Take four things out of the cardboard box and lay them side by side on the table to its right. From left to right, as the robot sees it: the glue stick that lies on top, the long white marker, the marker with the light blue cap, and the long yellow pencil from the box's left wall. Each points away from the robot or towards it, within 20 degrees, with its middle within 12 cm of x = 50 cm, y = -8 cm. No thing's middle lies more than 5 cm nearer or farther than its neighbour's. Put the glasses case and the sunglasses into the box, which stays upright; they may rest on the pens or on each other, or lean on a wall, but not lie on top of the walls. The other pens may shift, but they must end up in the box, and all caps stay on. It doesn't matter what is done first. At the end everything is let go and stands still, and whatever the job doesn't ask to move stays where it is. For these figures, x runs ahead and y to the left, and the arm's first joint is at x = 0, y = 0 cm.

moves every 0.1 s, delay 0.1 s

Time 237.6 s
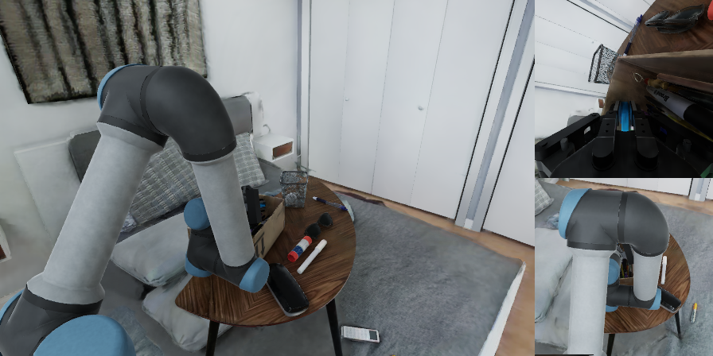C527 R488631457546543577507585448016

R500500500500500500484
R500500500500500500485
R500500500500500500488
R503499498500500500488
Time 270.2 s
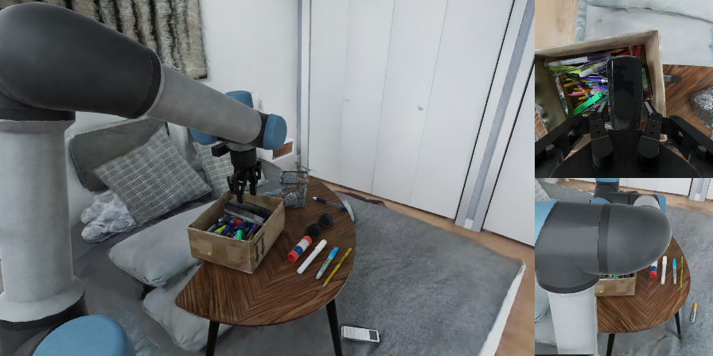C527 R478618447500600500554500584052

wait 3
R509500502500504500500
R533498505500515500500
R564497508500528500500
R584497507500537500500
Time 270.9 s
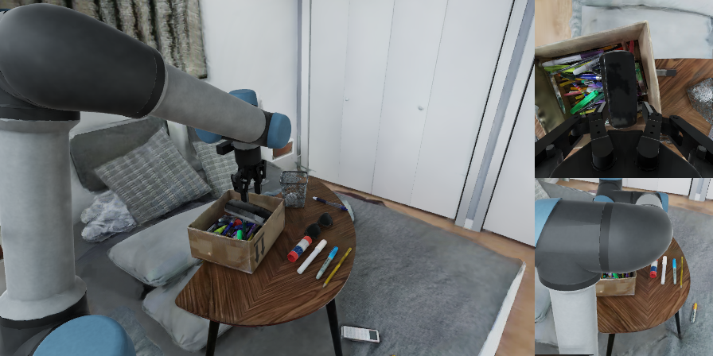C527 R488617449500600500567500574052

R583499504500536500500
R561501500500526501500
R531502499499513501500
R510503498499503501500
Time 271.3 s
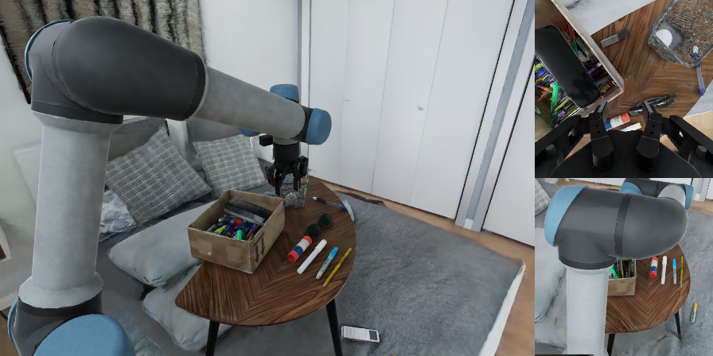C527 R511616449500600500588500547052

R502503499
R501503499
R501502500
R501502500
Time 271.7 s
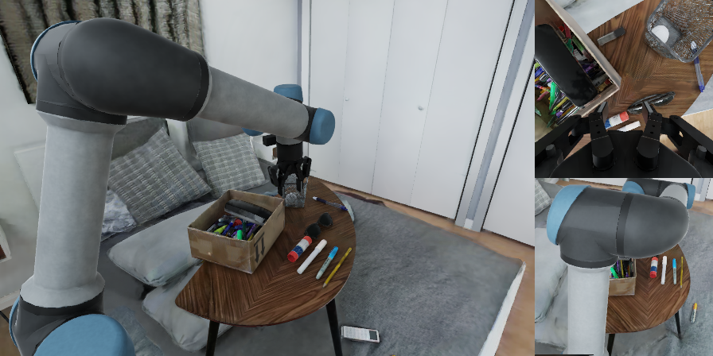C527 R511617449500600499588500547052

R501502500
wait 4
R501501500500502500500
R504504500500506500500
R508507501500513500500
R513511501500519500500
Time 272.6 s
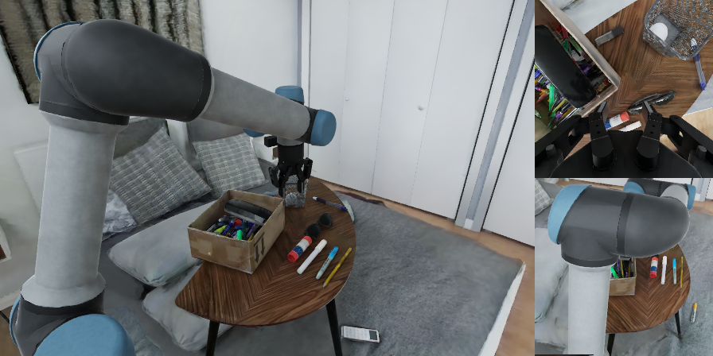C527 R512618449500600499591501541052

R516514502501524500500
R519517502501528499500
R520519502500531499500
R521521501500534500500
